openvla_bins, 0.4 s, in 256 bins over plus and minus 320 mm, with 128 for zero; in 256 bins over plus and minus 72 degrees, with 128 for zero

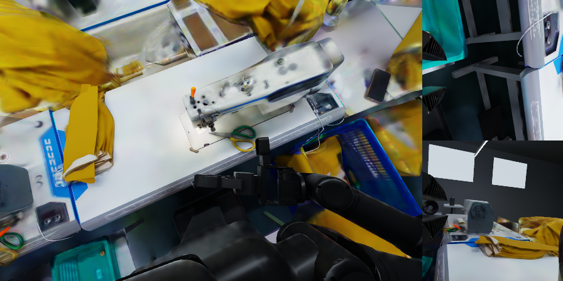R -32 109 460, -100 -4 6, 6 13 99, 19. L -480 591 583, 4 -59 80, 99 -7 -10, 35. Camera 699, 0 -21 -98

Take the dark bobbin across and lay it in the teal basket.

128 129 127 126 127 127 0 128 128 128 128 128 128 97
